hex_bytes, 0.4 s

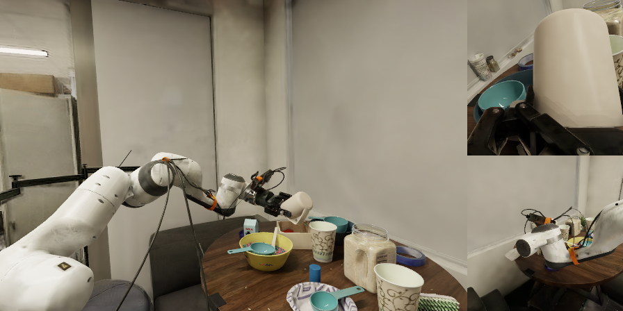R 238 275 892, 79 18 -59, -62 27 -74, 79. Camera 406, 0 6 100, 100 2 0

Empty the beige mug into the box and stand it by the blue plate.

8B98377726FB602AE48FD
